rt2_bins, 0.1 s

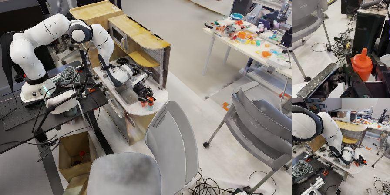R 623 -414 114, 31 -90 -30, -95 -32 0, 35. Camera 96 -1190 1118, 36 59 -72, 85 -53 0

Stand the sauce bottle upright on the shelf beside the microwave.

0 128 136 145 128 128 134 255
